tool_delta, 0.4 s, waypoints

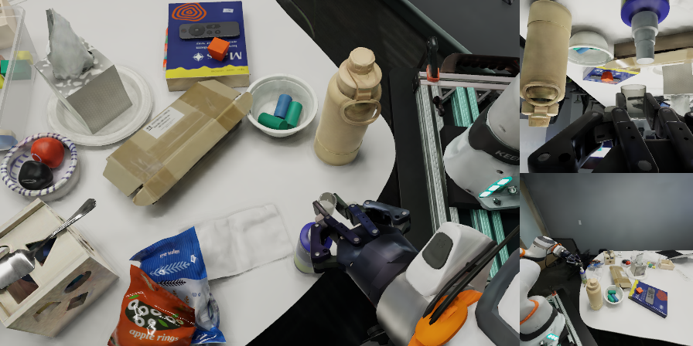R 94 494 202, -35 53 77, -91 2 -42, 24. Camera 727, 0 89 46, 100 0 0

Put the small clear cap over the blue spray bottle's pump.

R515509493497500501476
